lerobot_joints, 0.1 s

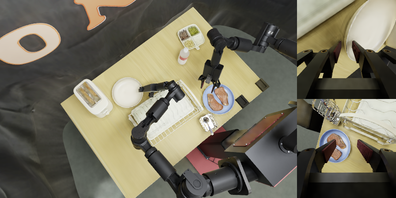R joints -35 77 69 -84 69 116 -44, 329 -50 158, -31 19 -93, 90 38 -22, 61. L joints 17 68 -9 -76 -52 84 131, 595 255 34, 39 27 -88, 45 78 44, 31. Camera 270 433 1475, 17 -12 -98, -62 -79 -1
{"right_j1.pos": -35.4, "right_j2.pos": 77.2, "right_j3.pos": 68.5, "right_j4.pos": -84.3, "right_j5.pos": 69.4, "right_j6.pos": 115.9, "right_j7.pos": -44.0, "right_grip.pos": 71, "left_j1.pos": 16.7, "left_j2.pos": 68.5, "left_j3.pos": -8.9, "left_j4.pos": -76.2, "left_j5.pos": -51.8, "left_j6.pos": 84.1, "left_j7.pos": 130.7, "left_grip.pos": 37}

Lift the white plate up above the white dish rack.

{"right_j1.pos": -35.4, "right_j2.pos": 77.2, "right_j3.pos": 68.5, "right_j4.pos": -84.3, "right_j5.pos": 69.4, "right_j6.pos": 115.9, "right_j7.pos": -44.0, "right_grip.pos": 72, "left_j1.pos": 16.5, "left_j2.pos": 68.7, "left_j3.pos": -8.9, "left_j4.pos": -75.4, "left_j5.pos": -52.4, "left_j6.pos": 84.0, "left_j7.pos": 131.2, "left_grip.pos": 0}
